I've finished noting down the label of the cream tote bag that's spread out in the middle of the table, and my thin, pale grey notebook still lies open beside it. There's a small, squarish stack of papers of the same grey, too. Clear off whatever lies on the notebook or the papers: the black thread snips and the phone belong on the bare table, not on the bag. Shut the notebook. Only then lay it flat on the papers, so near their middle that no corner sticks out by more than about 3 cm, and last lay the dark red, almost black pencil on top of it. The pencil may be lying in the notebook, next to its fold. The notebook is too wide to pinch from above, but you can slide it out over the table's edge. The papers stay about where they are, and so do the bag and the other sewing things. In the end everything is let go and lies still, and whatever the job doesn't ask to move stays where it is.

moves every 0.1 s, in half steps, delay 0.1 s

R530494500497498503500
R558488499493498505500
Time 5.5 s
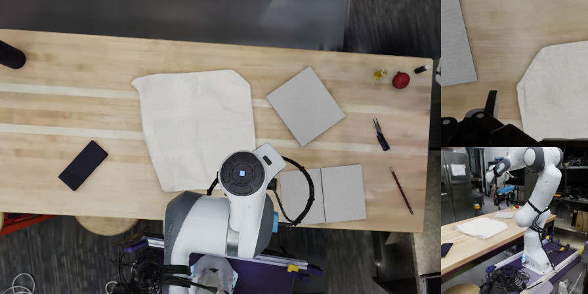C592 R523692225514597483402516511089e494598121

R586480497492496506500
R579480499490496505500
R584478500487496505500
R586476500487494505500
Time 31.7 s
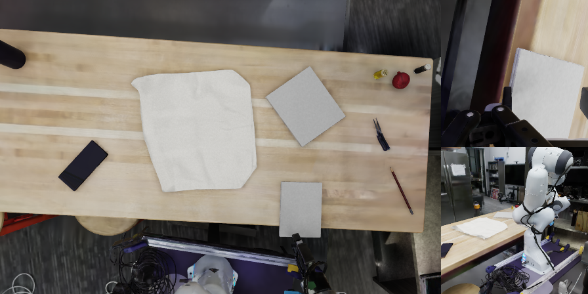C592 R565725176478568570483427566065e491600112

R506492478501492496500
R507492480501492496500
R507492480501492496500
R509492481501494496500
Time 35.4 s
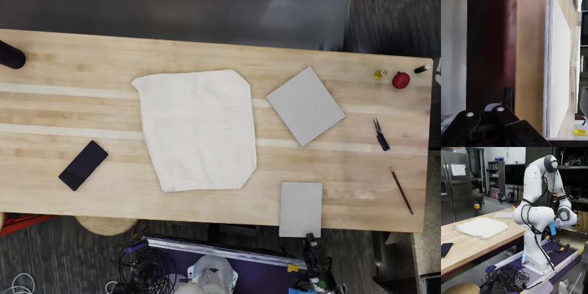C592 R577735178475537589501408538065e538609152

R500498533500508500500
R500498533500508500500
R501500525500508500500
R499500518499510501500
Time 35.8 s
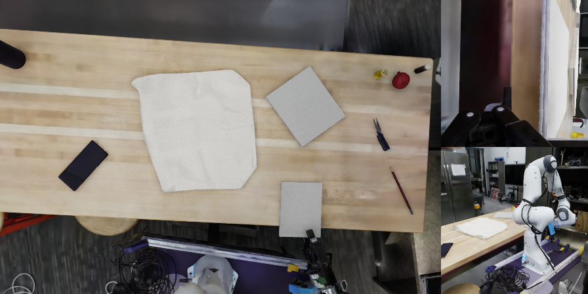C592 R577735181474536590500407538065e538609153

R501500514499510501500
R501500511499510501500
R501500511499510501500
R501500511499510501500
R501498511499508501500
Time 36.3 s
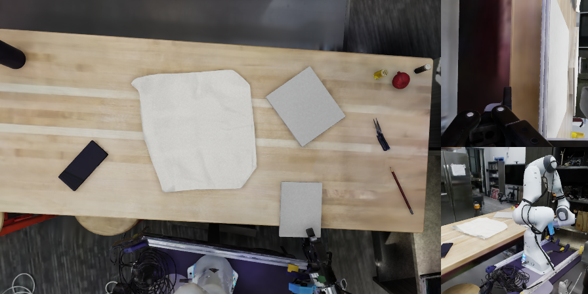C592 R577735181475536590500407538065e538609153

R500496508499506501500
R502494504
R501494501
hold
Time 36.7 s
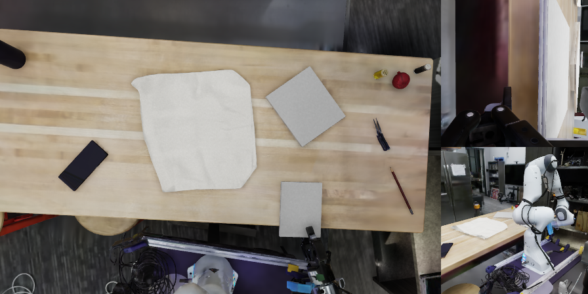C592 R577735183478537590502408538065e536608151

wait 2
R500504497
R500504497
R500504497
R500504497
R500504497
R500504497
R500504497
R500504497
R500504497
R500504497
hold
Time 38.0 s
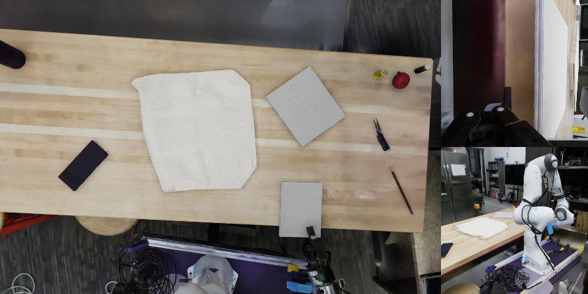C592 R577735183478537590502408538065e535607151

hold
hold
hold
hold
R503490500501500499483
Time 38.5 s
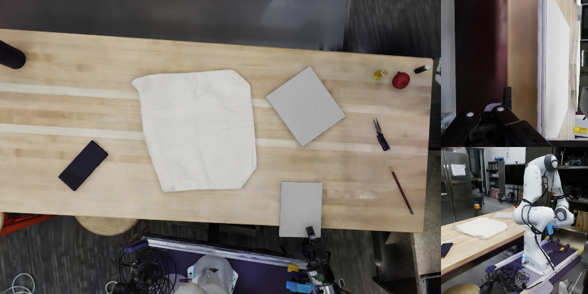C592 R577735183478537590503408539065e536608151

R503482497501500499483
R501472499501500499472
R500462497501500499481
R497448500501500499483
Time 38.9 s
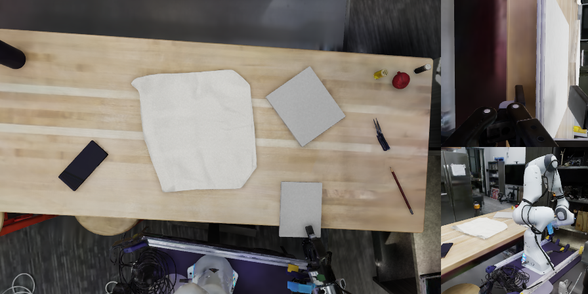C592 R578734183478537590502408539041e535607150

R496438502501500501493
R493432507500500503488
R491428510500500503494
R486430512499500501489
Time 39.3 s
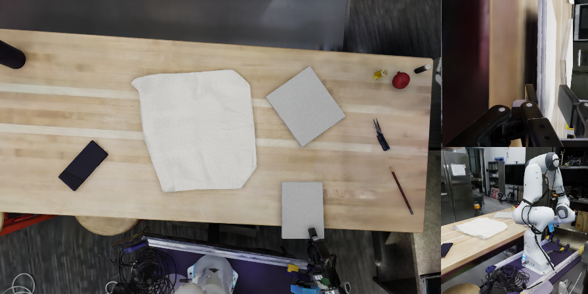C592 R579729182478537590501408538024e531604146

R482430514501500501495
R481444512501500501478
R479460511501500501483
R479476508500500503484
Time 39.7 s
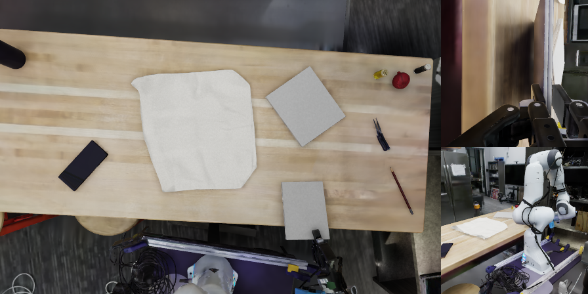C592 R580721183478537590501408538012e523601139

R479486505500500503492
R481488507500500503492
R482490505500500503492
R485488505
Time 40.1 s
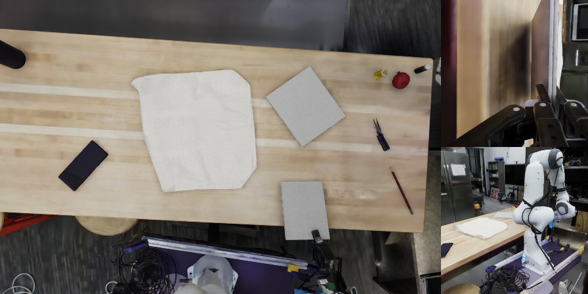C592 R579720183478537590501408538008e521600136

R492488503
R496492502
R500496500
hold
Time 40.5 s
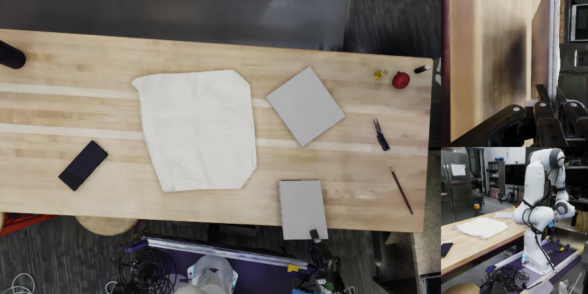C592 R577719184478537590502407538008e518599134

hold
R501504499
R501504499
R501504499
R503504500
R503504500
R503504500
R503504500
R503504500
R503504500
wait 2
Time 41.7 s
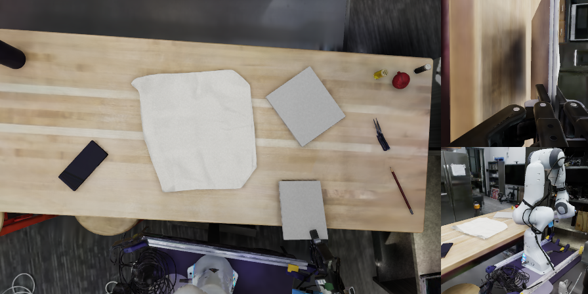C592 R577719184478537591502407538008e518599133

hold
hold
hold
hold
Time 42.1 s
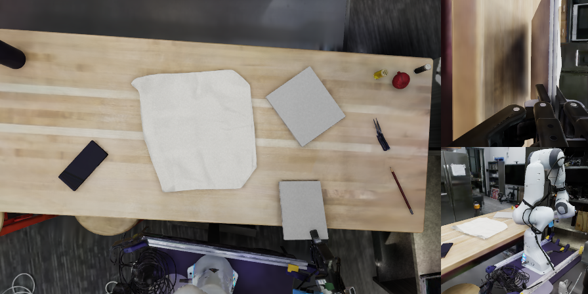C592 R578719184478537590502408539008e518599134

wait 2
R500454521
R499412540
R505388572500494500492
R507376593500492497492
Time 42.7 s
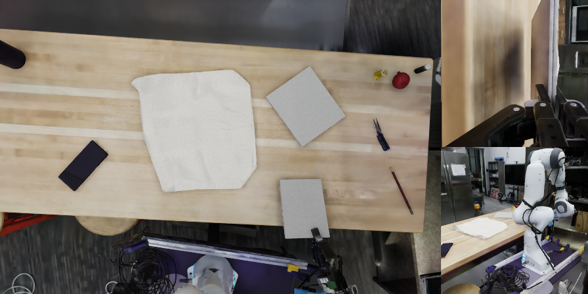C592 R578715187477537590502408539008e516599132

R509404600500488497492
R509440597497484497492
R510474590496482499492
R517492591494482500492
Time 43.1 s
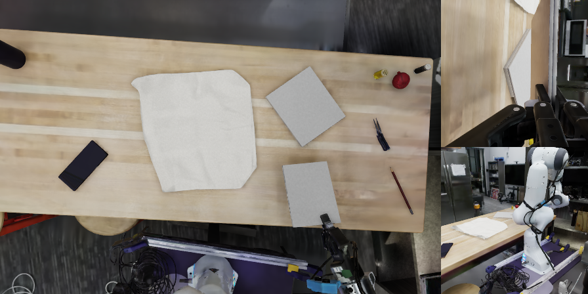C592 R579701202470537588497407538008e509598126

R525502595493484502492
R526504594494482503492
R527504595494482503492
R530504595496482502492
